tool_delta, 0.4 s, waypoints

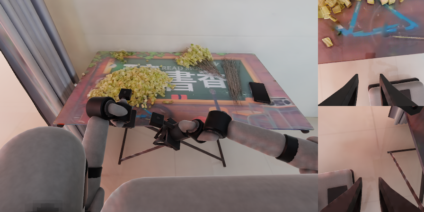R -7 522 318, -70 71 11, 14 -1 99, 22. L -128 516 407, 6 86 50, 99 0 -13, 28. Base. Camera 586, 0 72 69, 100 0 0

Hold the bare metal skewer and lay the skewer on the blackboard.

R500500500500500500499 L500500500500500500501 B518496500
